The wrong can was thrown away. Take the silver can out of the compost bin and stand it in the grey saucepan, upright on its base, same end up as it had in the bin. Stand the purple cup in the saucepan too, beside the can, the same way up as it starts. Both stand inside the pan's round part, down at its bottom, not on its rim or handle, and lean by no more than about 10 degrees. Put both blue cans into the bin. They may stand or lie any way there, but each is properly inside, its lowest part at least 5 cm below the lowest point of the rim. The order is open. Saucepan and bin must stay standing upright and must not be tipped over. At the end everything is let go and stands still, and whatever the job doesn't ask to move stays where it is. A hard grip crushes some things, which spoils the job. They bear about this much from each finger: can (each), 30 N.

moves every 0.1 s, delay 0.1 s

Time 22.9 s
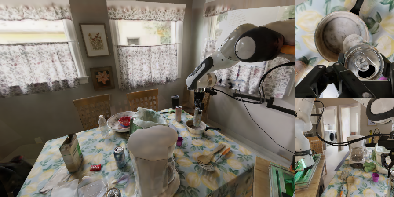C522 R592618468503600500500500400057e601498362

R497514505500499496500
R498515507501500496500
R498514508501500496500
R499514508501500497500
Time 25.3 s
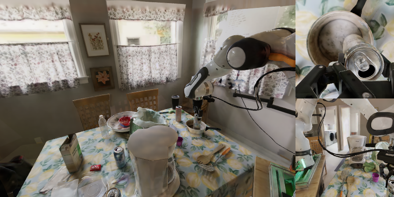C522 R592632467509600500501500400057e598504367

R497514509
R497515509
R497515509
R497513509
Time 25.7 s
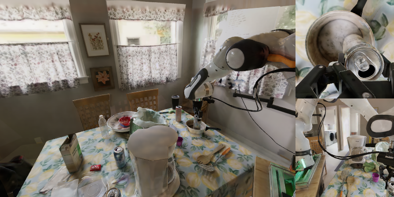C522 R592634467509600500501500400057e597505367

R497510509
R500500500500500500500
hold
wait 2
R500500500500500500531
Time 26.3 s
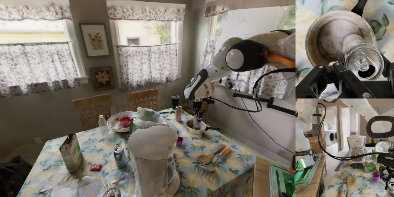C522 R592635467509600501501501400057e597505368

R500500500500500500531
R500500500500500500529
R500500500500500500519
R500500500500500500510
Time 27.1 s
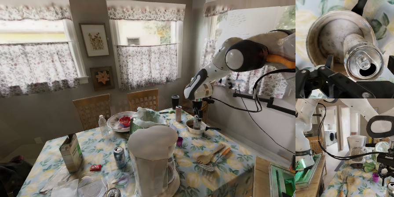C522 R592634467509600501500501400088e597505367

hold
hold
hold
hold
R500493500
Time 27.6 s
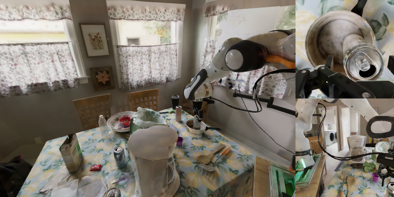C522 R592635467509600501501501400088e597505367

R499486499
R498478498
R496471497
R492462492499501500500
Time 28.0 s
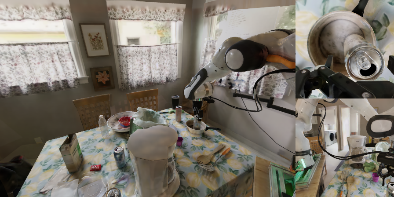C522 R592632468509600502501502400088e597504366

R489455487499502500500
R479448476499505500500
R470444466499508500500
R467450459499509499500
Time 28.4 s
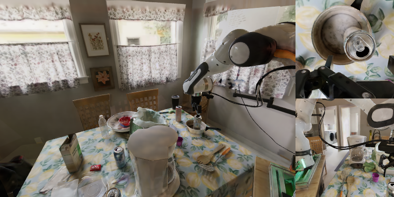C522 R585620466507600502499502400088e597498361

R468458457500509498500
R472466458500509498500
R484477467500508498500
R486479468500508498500
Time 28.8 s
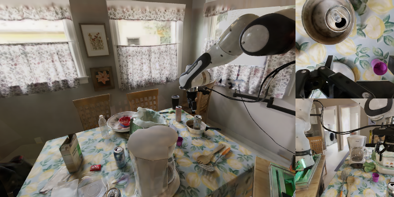C522 R573610456505600501492502400088e597491352

R485479468500508497500
R480477465500508497500
R484479471500507497500
R482478470500507498500
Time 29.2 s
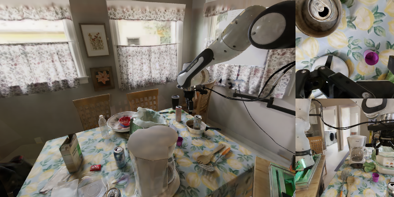C522 R566606448505600501487502401088e598488347

R482478469500508498500
R479476466500508498500
R484479471501507497500
R482479470501507497500
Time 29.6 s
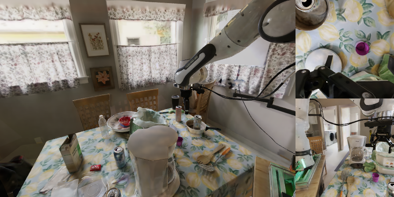C522 R558602441505600500481501402088e599485342

R480479468501507498500
R477478465501508498500
R483481471501507498500
R483480471501507497500
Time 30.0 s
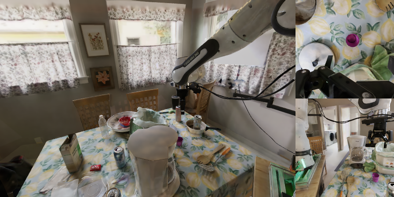C522 R551598434504600500476501403088e600483338

R482480470501507497500
R478478467501508497500
R484481473501507497500
R483481472502507497500
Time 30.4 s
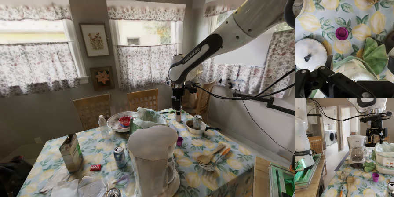C522 R542594424504600499471501404088e601481334

R482481471502507497500
R479480467502508497500
R485483473502507497500
R484483473502507497500
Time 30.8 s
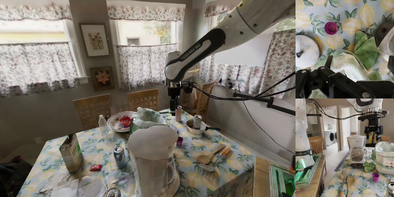C522 R534590416504600499466500406088e602480331

R483483472502507497500
R479482469502508497500
R485484475502507497500
R483483475503507497500
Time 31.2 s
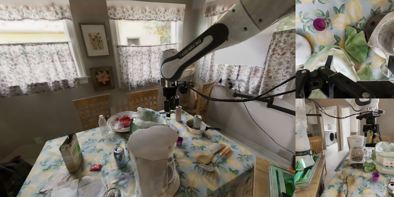C522 R526588407503600498461500408088e602479328

R482483475503507496500
R478482471503508496500
R484484478503507496500
R481484479503507497500
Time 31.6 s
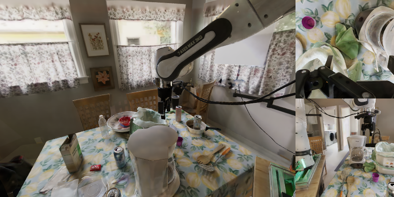C522 R518585398503600498456500410088e602478326

R480484479503507497500
R476483475503508497500
R481485480503507496500
R478486479503507496500
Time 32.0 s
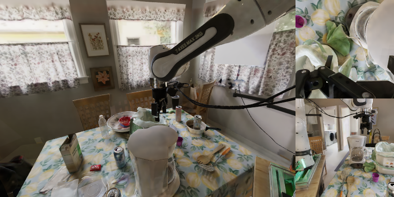C522 R511583390503600498452500412088e601478324

R477487478503508496500
R472488476503509497500
R478490482503507497500
R475492482503507496500
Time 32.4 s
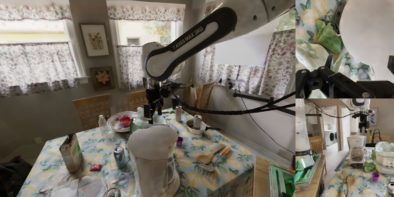C522 R503581381503600499448500415088e599478323

R474493481503508496500
R469494477503509496500
R474495482503508496500
R473496481503508497500
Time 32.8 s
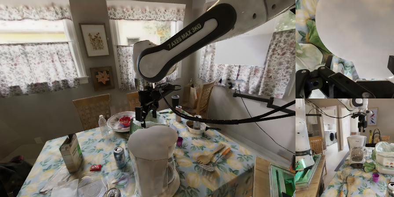C522 R496580373503600499443501418088e596479322

R471497480503508497500
R468497477503509497500
R474496482503507497500
R472498481503508497500
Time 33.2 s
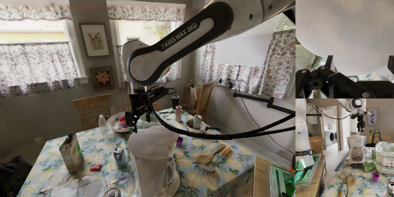C522 R487580364503600499439501421088e592481321

R471500480503508497500
R467501477503509497500
R473500482503508497500
R472503481503508497500
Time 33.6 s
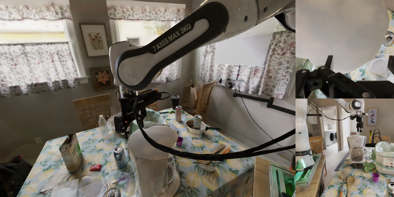C522 R481581357503600499436501424088e588482320

R471505481503509497500
R468506477503510497500
R473505483503508497500
R472508482503508498500
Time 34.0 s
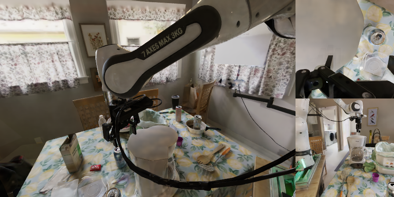C522 R472584348503600499431502428088e582485319

R471512482503509498500
R472513482503509498500
R470520481503510499500
R470526482503510500500
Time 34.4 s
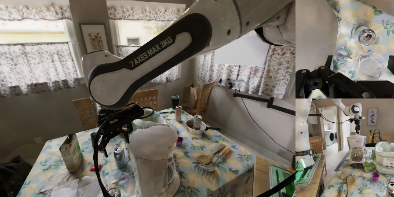C522 R465588340504600499427502432088e576489318

R474523488503509500500
R476529491503509501500
R478533493502509502500
R480533495502509502500
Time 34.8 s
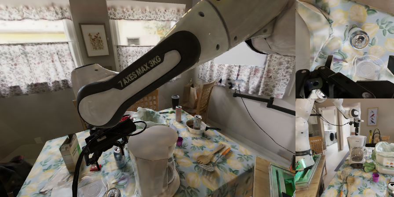C522 R460597335504600499422502437088e570493317

R484537496502508502500
R486540497501508502500
R489537498501507502500
R492535499501506502500
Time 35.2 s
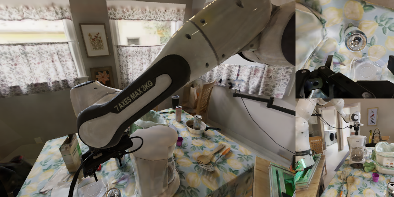C522 R457609334502600500419502441088e566498318

R495531499501505502500
R497525499501505502500
R498520499501505501500
R498515499500504501500
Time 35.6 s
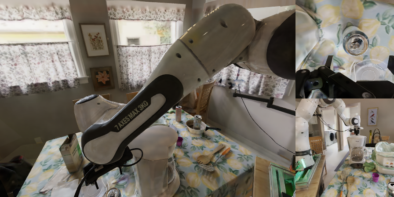C522 R456618334501600500418501443088e563501318

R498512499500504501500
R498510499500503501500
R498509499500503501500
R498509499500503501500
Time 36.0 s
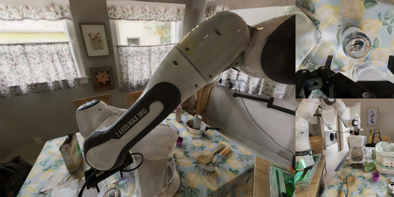C522 R456622334501600500418501443088e561503318

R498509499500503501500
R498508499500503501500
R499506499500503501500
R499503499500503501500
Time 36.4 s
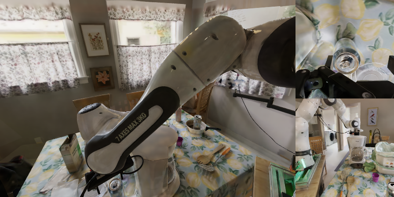C522 R456625334501600500418501443088e560504318

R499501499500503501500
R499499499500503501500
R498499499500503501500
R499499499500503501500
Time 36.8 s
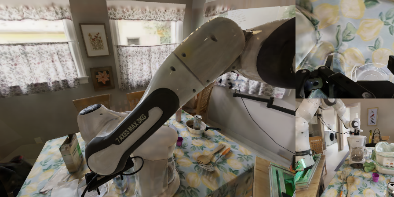C522 R456625334501600500417500444088e560504318

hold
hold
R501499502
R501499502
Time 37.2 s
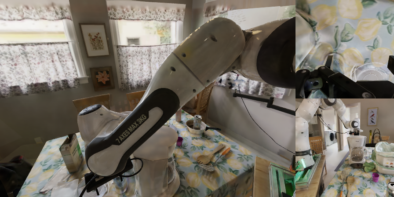C522 R456625333500600499416500446088e560504318

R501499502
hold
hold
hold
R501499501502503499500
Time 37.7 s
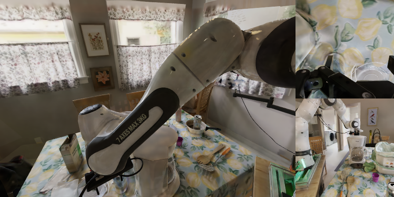C522 R456625334500600499416500446088e560504319

R501499501502506499500
R501499502502512498500
R501499502503516498500
R501498503503520497500
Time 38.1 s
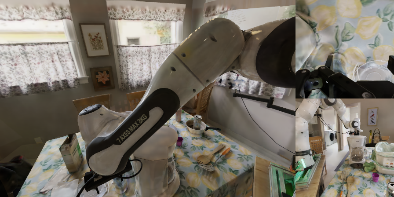C522 R456625334500600500411500454088e560504318

R501498504504521497500
R501498505504522497500
R500498505503523497500
R500498506503524496500
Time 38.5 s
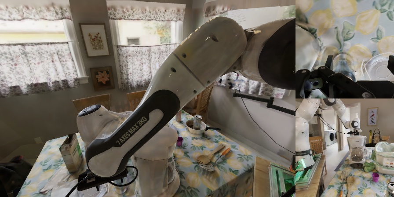C522 R456625335500600503404501472088e560504317

R499497506502524497500
R498497506502525497500
R496497505501526498500
R496498505501527498500
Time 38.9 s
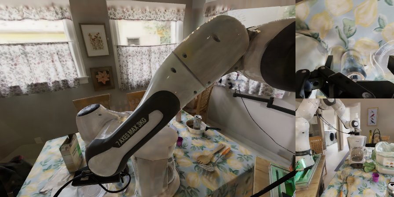C522 R457624338502600506400502500088e560504316

R495499505500527498500
R494499505500527498500
R493500505500528498500
R492500505500528499500
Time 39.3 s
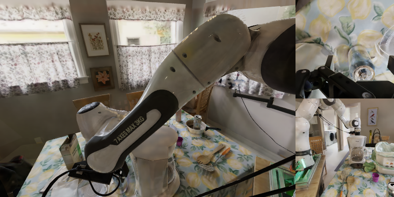C522 R457623340503600506403502523088e560504315

R492500505500528499500
R492500505500527499500
R493500506500527499500
R492500506500527499500
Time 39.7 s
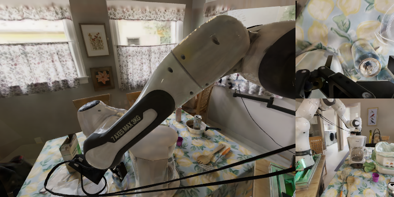C522 R457623344504600506415500553088e559505314

R492499506500527499500
R492499507499527500500
R492499507499528500500
R492499507499528500500
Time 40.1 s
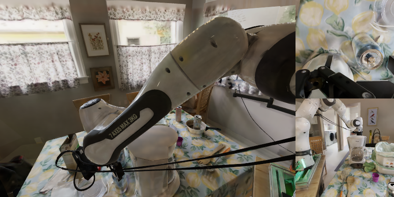C522 R456623347504600506433499574088e558506314

R492499507499527500500
R491499507499527500500
R491499508499527500500
R491499508499527500500
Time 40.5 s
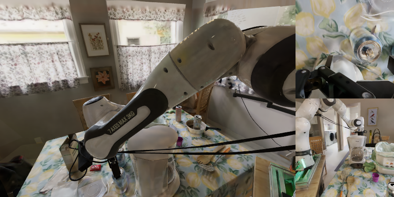C522 R457622351504600505456498590088e558507314

R491499509499527500500
R492500509499527500500
R492501509499525500500
R491501505499518500500
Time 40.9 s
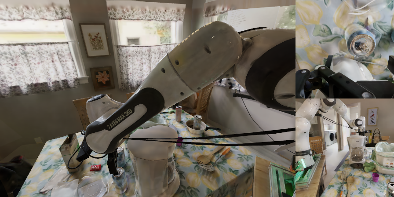C522 R457622356504600504483497598088e557508314

R491501503499515500500
R490502501498513500500e489515488
R490502501498512500500e488516486
R490503500499509500500
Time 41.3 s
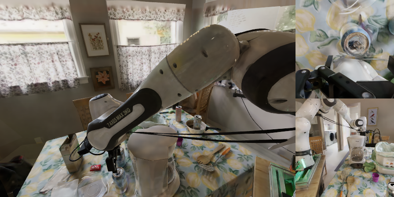C522 R457623359503600502498498600088e556509314

R489505499499507500500
R489506497499506500500
R489504497499504500500
R489501497e491514489
